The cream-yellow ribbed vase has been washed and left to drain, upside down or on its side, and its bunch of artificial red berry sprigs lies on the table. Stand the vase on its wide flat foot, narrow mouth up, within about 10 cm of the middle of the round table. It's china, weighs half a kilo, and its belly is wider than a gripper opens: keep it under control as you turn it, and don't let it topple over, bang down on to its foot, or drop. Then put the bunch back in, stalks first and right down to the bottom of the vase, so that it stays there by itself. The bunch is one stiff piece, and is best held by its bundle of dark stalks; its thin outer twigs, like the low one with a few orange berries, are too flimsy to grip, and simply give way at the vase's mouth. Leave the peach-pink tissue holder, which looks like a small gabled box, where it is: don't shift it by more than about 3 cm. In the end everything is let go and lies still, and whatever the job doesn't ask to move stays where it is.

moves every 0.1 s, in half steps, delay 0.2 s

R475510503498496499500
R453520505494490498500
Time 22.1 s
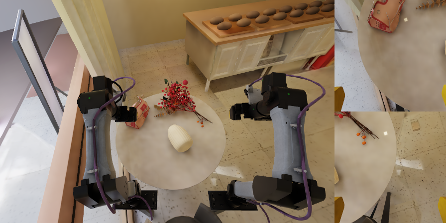C551 R581631350498589546600502499093 L445632351500589545600500499093

R430530509493486497500
R425530511493488497500
R435526513495492496500
R438528515493494495500
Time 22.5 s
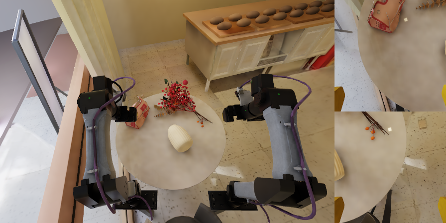C551 R572635351494590542600502509093 L445632351500589545600500499093

R435532518493494495500
R431536518491494495500
R454526514495498496500
R456524515496498494500
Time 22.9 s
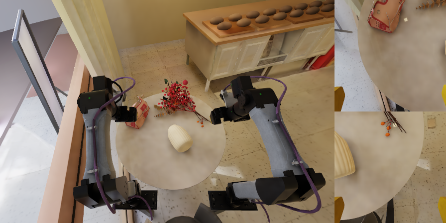C551 R559640352492592538598502518093 L445632351500589545600500499093

R449526515496496494500
R428534515494492493500
R421540516491490495500
R424540518491492495500
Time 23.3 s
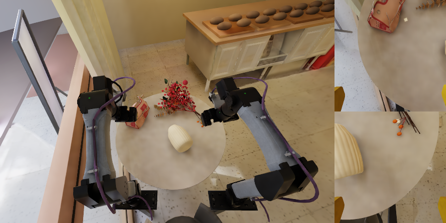C551 R550644353491594534597501524093 L445632351500589545600500499093

R426538518493492495500
R453520516
R450514517499496497500
R443514519499494497500
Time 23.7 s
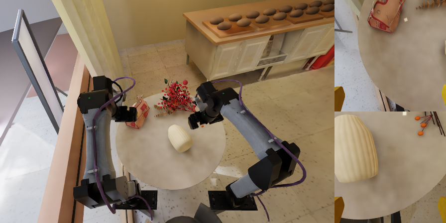C551 R537652355490596526594501533093 L445632351500589545600500499093

R424522520497488497500
R442516516499492497500
R449514516499494497500
R453508516501496498500
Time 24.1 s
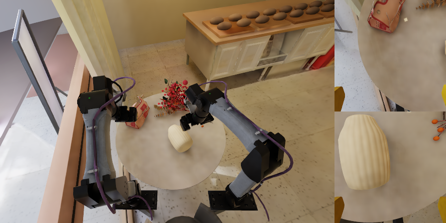C551 R529656356490597522592501538093 L445632351500589545600500499093

R447512516501494498500
R451516511499494497500
R466510510
R472504513501498498500
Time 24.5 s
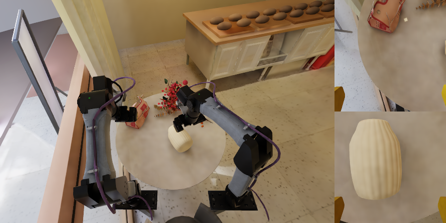C551 R520661357490598518590501544093 L445632351500589545600500499093

R477502510
R477504510
R478508507500500500500
R480508507
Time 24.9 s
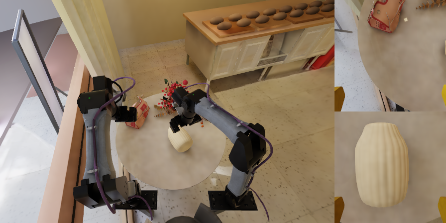C551 R516663358490598517589501546093 L445632351500589545600500499093

R480508507500500500500
R478506507
R481504505
R483500504
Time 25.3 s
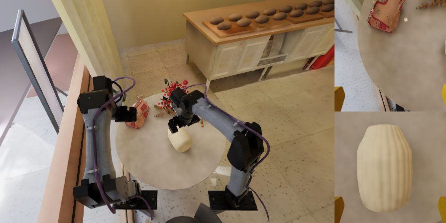C551 R514665358491598517588500547093 L445632351500589545600500499093

R487496506
R490494505
R490494505
R490494505
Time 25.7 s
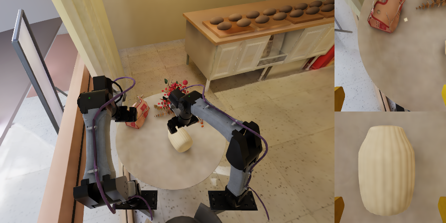C551 R513666358491598516588501547093 L445632351500589545600500499093

R493496502
hold
hold
hold
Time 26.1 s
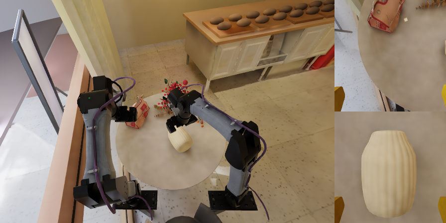C551 R512665359490598517588501547093 L445632351500589545600500499093

hold
R503500497
R503500497
R501518496
R500536494
R501558492
R501568492
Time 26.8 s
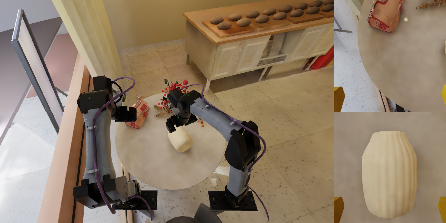C551 R511665359490598517588501547093 L445632351500589545600500499093

R498546499
R496536505507500503500
R495532507507500503500
R499530504506500502500
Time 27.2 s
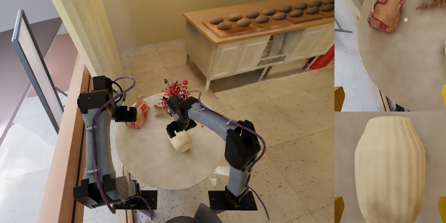C551 R512674357492599514588500547093 L445632351500589545600500499093

R499526504
R499524504
R501526503
R502524501
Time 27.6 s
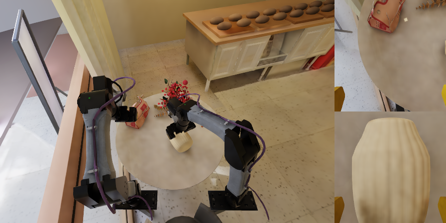C551 R511678358491598516588500547093 L445632351500589545600500499093

R503524499
R503526499
R503522499
R503518499
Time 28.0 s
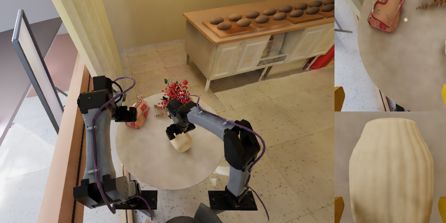C551 R511681358491598516588500547093 L445632351500589545600500499093

R503516499
R503518497500500500495
R505520498500500500495
R505518498500500500492
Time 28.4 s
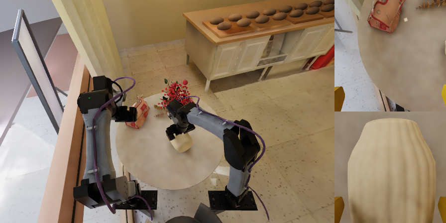C551 R511682358490598517588501547092 L445632351500589545600500499093

R506518496500500500492
R506516496500500500495
R504516495
R504516495
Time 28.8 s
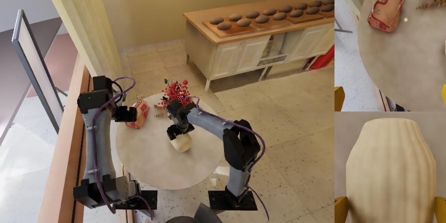C551 R511682358491598517588500547083 L445632351500589545600500499093

R504516495
R504514495
R504516495
R504514495
R504514495
R504516495
R504516495
R504516495
R504514495500492500500
R504512495500486500500
R504512495500470500500
R504510495498456499500
R505510493498446499500
R505510491498442499500
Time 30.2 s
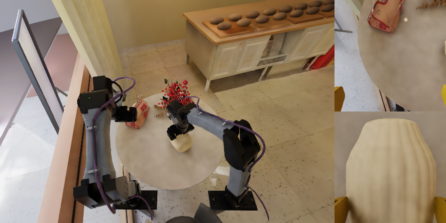C551 R511682358490598518587500549082 L445632351500589545600500499093

R508512490496440500500
R512512492494440500500
R512512492494440500500
R514512491494440498500
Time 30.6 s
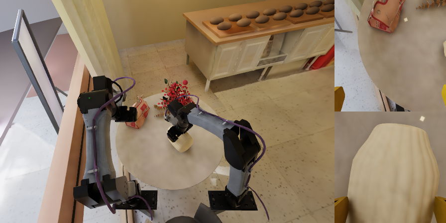C551 R509682358486598516570498572082 L445632351500589545600500499093

R514512492494438498500
R516510493494438498500
R517512494493440495500
R517512494493440495500
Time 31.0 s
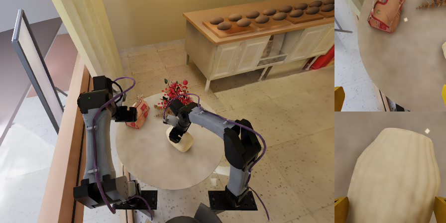C551 R509682358480597512548498588082 L445632351500589545600500499093

R520512493492440493500
R523514492492440493500
R523514492492440493500
R523514490491440495500
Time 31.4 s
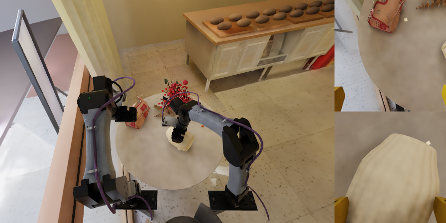C551 R508682359478597508523498597082 L445632351500589545600500499093

R523514492491448495500
R524516492491454495500
R523516492493468495500
R522516493493480495500
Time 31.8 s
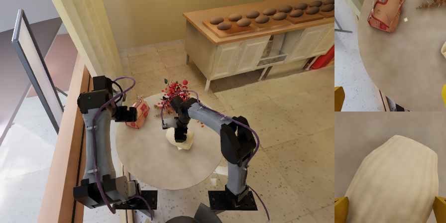C551 R508681359478597502498497600082 L445632351500589545600500499093

R522516493491488495500
R522516493491492495500
R521516495491494495500
R521516495491496495500
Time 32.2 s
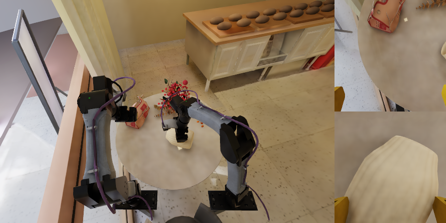C551 R508681358478597501488497599082 L445632351500589545600500499093

R521516495491498495500
R519516495493500495500
R518516492494500493500
R518516492495500492500
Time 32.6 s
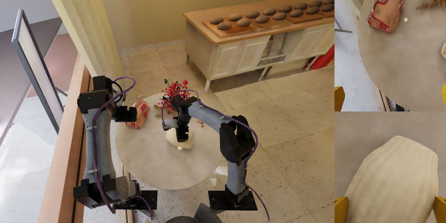C551 R509681359476597499486498599082 L445632351500589545600500499093

R516516493495502492500
R516516493495502492500
R516516493495502492500
R516516493495502492500
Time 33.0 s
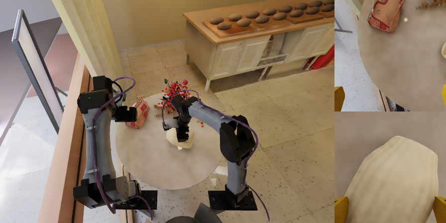C551 R509681359476597499486498599082 L445632351500589545600500499093

R516516493495502492500
R516516493495502492500
R516516493495502492500
R516516493495490492500
R516516493495478492500
R516516493497464492500
R516516493497454492500
R514516492498448493500
R513516494498444493500
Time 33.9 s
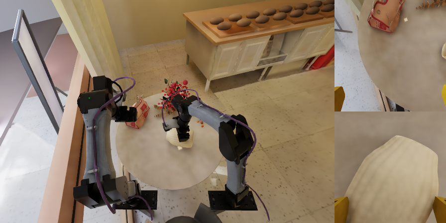C551 R509681358477597495475499597082 L445632351500589545600500499093

R510518495498446493500
R508518495498450493500
R508518497500466496500
R506518496500478496500
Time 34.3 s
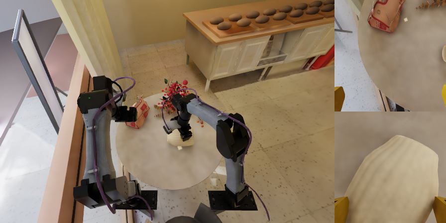C551 R510681358480597490452499588082 L445632351500589545600500499093

R505518498500488496500
R504518500500494496500
R504518500
R504518500
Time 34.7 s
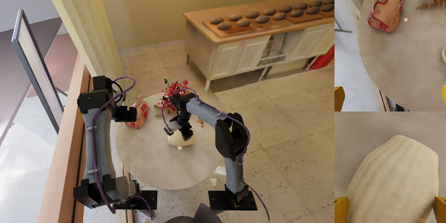C551 R510681358481597488442499582082 L445632351500589545600500499093

R504518500
R504518500
R504518500
R503518499
R504518500
R504518500
R504518500
R502510501 L514522501507512494500
R500500500500500500500 L528546505513522488500
R500498500500500500511 L545564507521534480500
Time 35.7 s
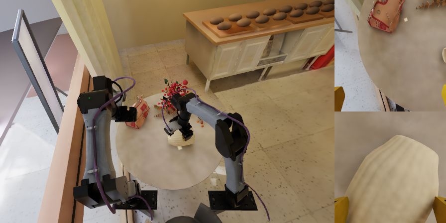C551 R510681358481597488442499581082 L445632351500589545600500499093

R500498500500500500511 L552556516530540477500
R500496500500500500507 L540522524533534483500
R497482503 L544520530535536481500
R495468507505502504500 L549526530538540478500
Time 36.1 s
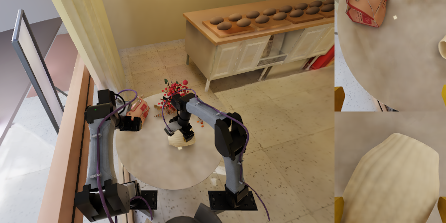C551 R511682357483598486441501581092 L450646349513588545599492488093

R493468508507502505500 L541522520531532482500
R493454506507502505500 L546524520533536481494
R490440503505502504500 L549524528538540478494
R491444501505502504500 L542518519533534483500
